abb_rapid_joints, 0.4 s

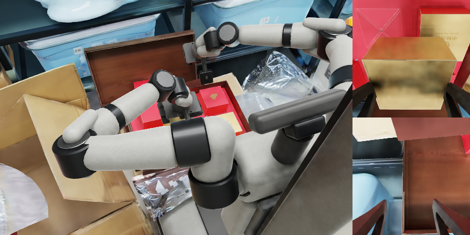R joints -69 29 -74 -90 -56 -17 -63, 538 -44 121, 49 -10 -86, 13 99 -4, 55. L joints -63 66 -72 -134 -44 -28 -73, 319 107 130, 18 6 -98, 3 100 7, 76. Camera -263 322 1082, 51 -19 -84, -34 -94 0
T_ROB_R: MoveAbsJ [-69.1,29.0,-73.5,-89.9,-56.0,-17.2,-62.7], vmax, fine, tool0;
T_ROB_R: g_MoveTo 54.6;
T_ROB_L: MoveAbsJ [-62.6,65.7,-71.9,-133.9,-43.5,-27.9,-72.9], vmax, fine, tool0;
T_ROB_L: g_MoveTo 75.8;

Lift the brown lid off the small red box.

T_ROB_R: MoveAbsJ [-68.4,26.6,-72.0,-84.4,-59.3,-18.9,-60.6], vmax, fine, tool0;
T_ROB_R: g_MoveTo 47.2;
T_ROB_L: MoveAbsJ [-65.1,61.0,-76.1,-134.0,-42.8,-22.8,-74.1], vmax, fine, tool0;
T_ROB_L: g_MoveTo 72.5;
